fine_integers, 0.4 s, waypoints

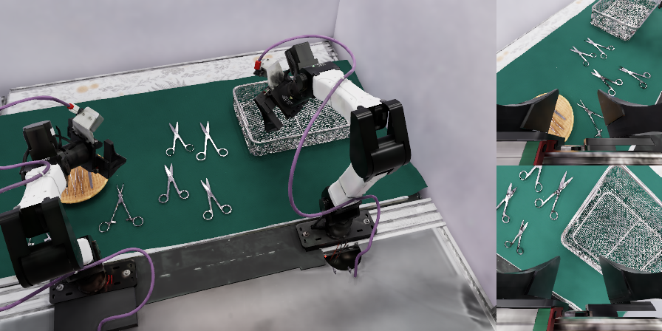R 297 -221 144, 48 41 -78, 64 -77 -1, 84. L 282 222 144, 61 -70 -36, -75 -66 -1, 85. Camera -510 49 1008, 60 -14 -78, -23 -97 0
29740,-22073,14390,-25935,-9345,-9172,8437,28190,22181,14356,20665,-9430,14136,8520

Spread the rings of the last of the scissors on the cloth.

29937,-22074,14479,-25894,-9521,-9223,8475,28051,22106,14197,20678,-9401,14010,8544
